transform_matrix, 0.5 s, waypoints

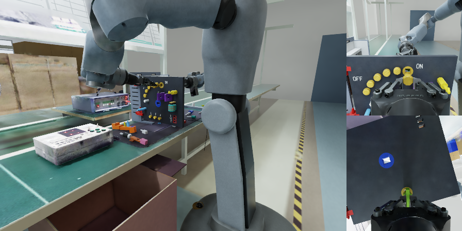R 323 22 239, 6 100 -1, -95 6 30, 8. L 331 130 242, -7 -97 -23, -100 7 1, 23. Camera -273 801 309, 57 -79 -24, -81 -59 0
right matrix: -0.303 -0.951 0.062 0.323 0.009 0.062 0.998 0.022 -0.953 0.303 -0.010 0.239; gripper: 0.008
left matrix: -0.009 -0.997 -0.072 0.331 -0.232 0.072 -0.970 0.130 0.973 0.008 -0.232 0.242; gripper: 0.023

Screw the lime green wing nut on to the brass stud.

right matrix: -0.302 -0.952 0.052 0.324 -0.002 0.055 0.998 0.031 -0.953 0.302 -0.018 0.237; gripper: 0.000
left matrix: -0.008 -0.997 -0.072 0.329 -0.232 0.072 -0.970 0.116 0.973 0.009 -0.232 0.243; gripper: 0.000
